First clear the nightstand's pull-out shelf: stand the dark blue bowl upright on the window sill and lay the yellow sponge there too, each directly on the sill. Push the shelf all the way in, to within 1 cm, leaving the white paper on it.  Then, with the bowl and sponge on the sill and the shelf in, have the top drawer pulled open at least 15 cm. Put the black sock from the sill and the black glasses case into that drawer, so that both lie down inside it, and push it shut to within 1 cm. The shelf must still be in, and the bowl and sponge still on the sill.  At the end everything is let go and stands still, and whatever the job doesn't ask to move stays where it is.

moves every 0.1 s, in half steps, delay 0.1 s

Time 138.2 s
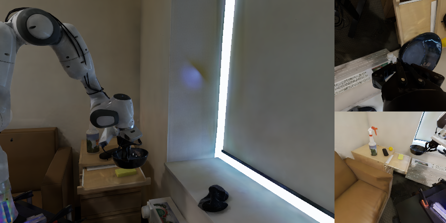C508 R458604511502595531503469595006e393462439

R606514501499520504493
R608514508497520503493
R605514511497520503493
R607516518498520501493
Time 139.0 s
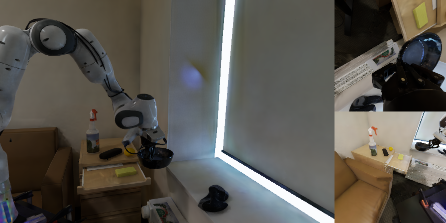C508 R486603512507595531520468593006e405470442

R609522542496518501493
R582522534496514501493
R582524534496514501493
R586524533494514500493
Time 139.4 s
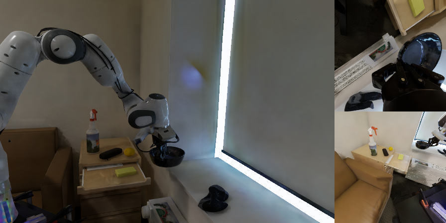C508 R498603517508595531527468591006e411476445

R598524536494516500493
R581522529494514500493
R585524530494514500493
R589526531494516500493
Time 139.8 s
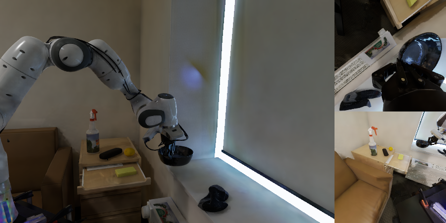C508 R508602521509595531533468589006e415482449

R592526533494516498493
R596526534494516498493
R596528534492516498493
R589540531492514498493
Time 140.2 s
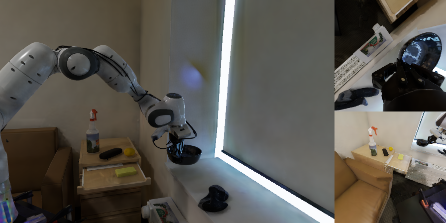C508 R519602525511595531539468586006e420490452

R581552529492514498493
R561562521492510498493
R542568513492506498493
R527564506492504498493
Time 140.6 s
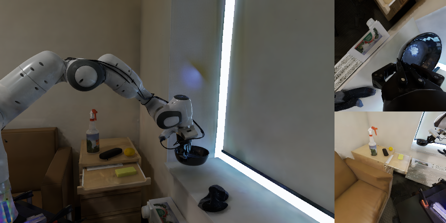C508 R527606529512595530542468585006e424498455

R518556503490504497493
R515542500490504497533
R515530500491502495533
R513524500493502496531
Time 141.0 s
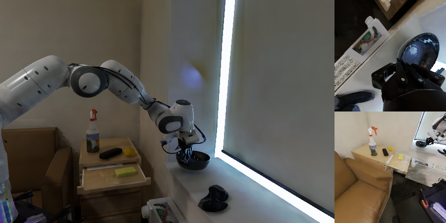C508 R528609530512595530543468584017e425502456

R507532496490502497523
R500540492490502499514
R497546491489502501505
R497544491491502501500
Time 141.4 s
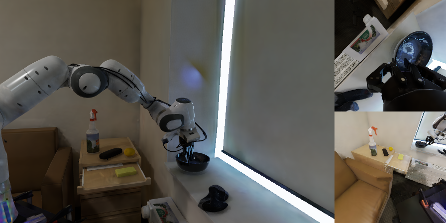C508 R529609530513595529543468585040e425503456

R500534494494502500500
R503518497
R506502500
R506494500
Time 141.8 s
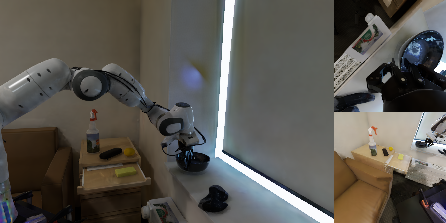C508 R529614529513596526543471585040e426505457

R504492501
R500496500
R494476492500500500505
R490456486500500500505
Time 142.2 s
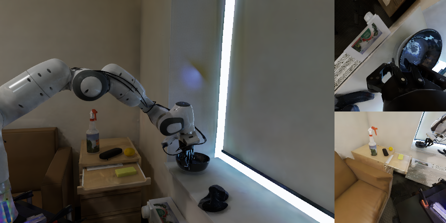C508 R530613529514595526543470585041e426505457

R482434476500500500515
R473418465499500502511
R457414449499500504528
R445418439498500506520
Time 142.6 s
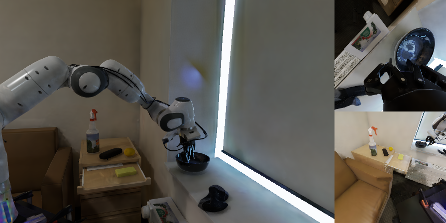C508 R531604528516595527543469585057e424500456

R438430437498498506532
R435440438500498508523
R441462453500496506514
R449478468500496506505
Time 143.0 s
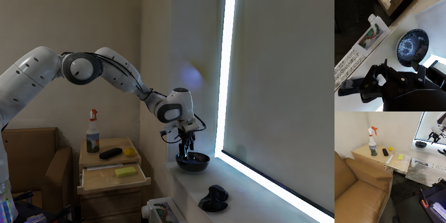C508 R529595522517595526544469584087e421492453

R456490480500494506500
R464496489501494504500
R469498491503494505500
R471496493503494505500
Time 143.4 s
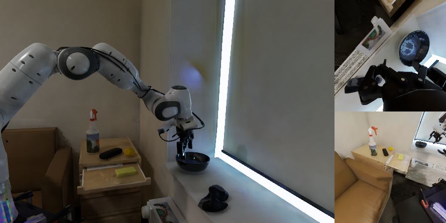C508 R526594519515596525544470585090e419488451

R475494494503496503500
R480494496
R489496496
R496498499
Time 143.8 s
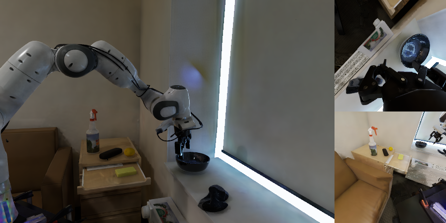C508 R523593518513596526543471585090e418486450

hold
R505502504
R507504504
R507502504
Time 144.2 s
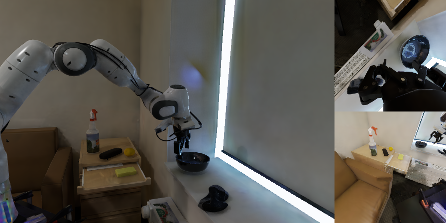C508 R522593518513595527543470585090e417485449

R507502504
R507502504
R507502504
R507504504
R505504504
R505504504
R503504503
R503504503
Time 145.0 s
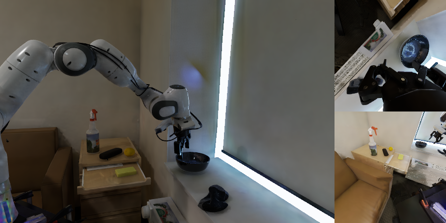C508 R522593518514595527543470585090e417485450

R503502503
R503500503
R503498503
hold
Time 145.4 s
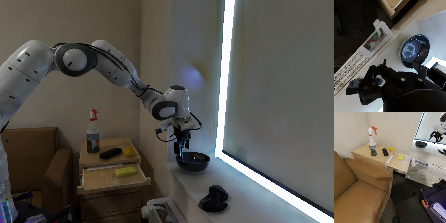C508 R523594519514595527543470585090e417485450

hold
hold
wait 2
R488506513498496501500e498502508
R456522547494486500500e490504526
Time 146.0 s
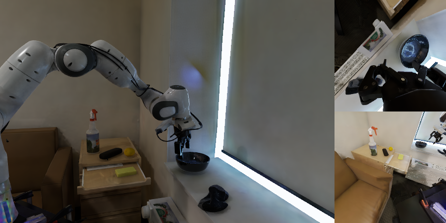C508 R523593519514595527543469585090e417486451

R410544596485470500500e477508554
R353570643478452495500e460512582
R302590674471436493500e440516605
R345570622475450492500e451510579
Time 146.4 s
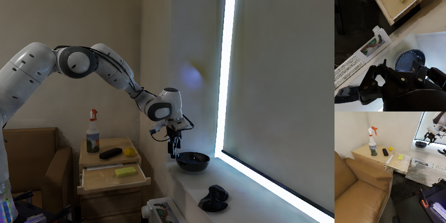C508 R505601539508597524527475593090e414488459

R328574617474444488500e437508583
R311578605474438484500e425508581
R277586607470426480500e406508588
R254588606473422479500e393508589
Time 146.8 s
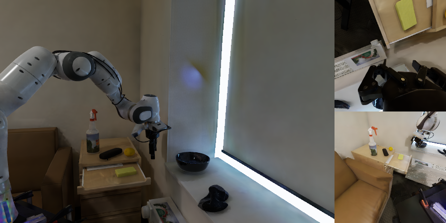C508 R474613561506599514497486599090e403491473

R267578585475426480500e392508578
R315560552481438481500e407504557
R386538517486456485500e436498533
R459516491491474489500e469494511
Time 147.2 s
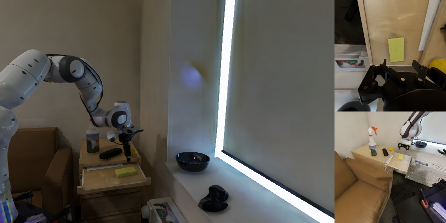C508 R438625577509599507464497593090e390493484

R505502478494484492500
R527494475496490493500
R524494476498492493500
R517494480499494496500
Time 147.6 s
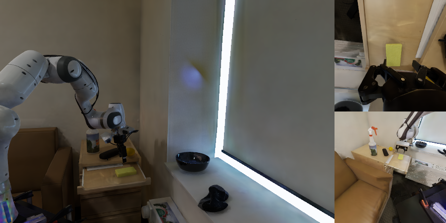C508 R437626576511599506461499592090e387494486

R510494482499494496500
R505496483
R502494486
R499492489
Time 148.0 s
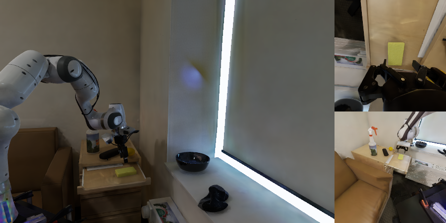C508 R438626575513599506458500591090e387493486

R498490493
R499492498
R498496499
hold
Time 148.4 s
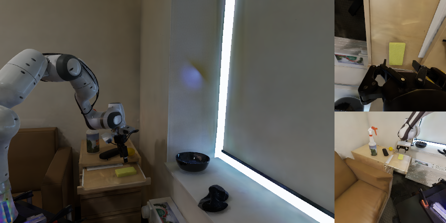C508 R438625574513599506458500591089e387492485

hold
R499504502
R501504502
R501504502
R501504502
R501504502
R501504502
R501504502
R501502502
R501504502
R501504502
R501502504
R501502504
R501500504
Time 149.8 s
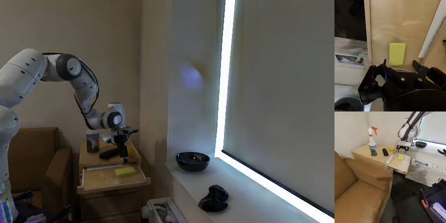C508 R438625573513599505458500591089e387493486

R501500504
R503528505
R507556504500496500500
R509578505
R513590506
R512582508
R514570510
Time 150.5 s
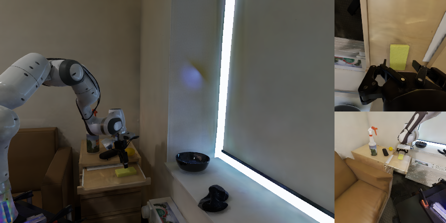C508 R439637573513599505457501590089e389499488

R510552514
R509538513
R507522512502496501460
R505510510502496501460
